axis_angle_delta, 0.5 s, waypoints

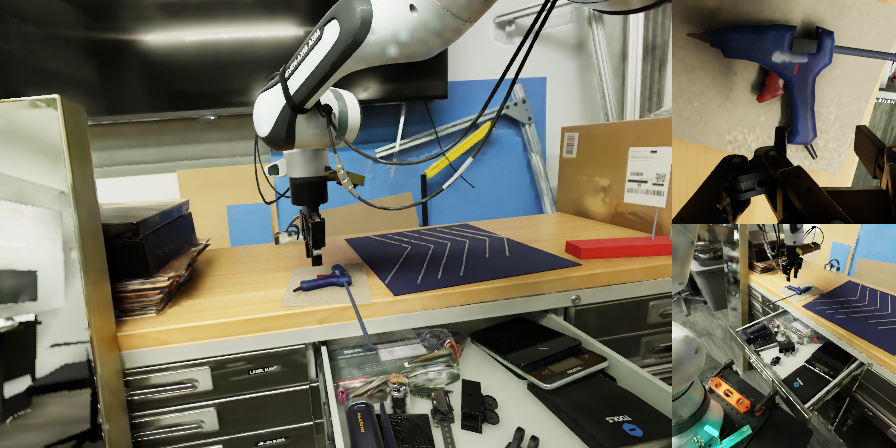R 702 200 78, -1 1 -100, -100 7 1, 51. Camera 73 357 298, 92 -31 -23, -33 -94 -7

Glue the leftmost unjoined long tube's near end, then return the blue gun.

position: 1.0 0.0 -0.7; rotation: -0.86 -0.47 -0.20 0.9; gripper: 5.1
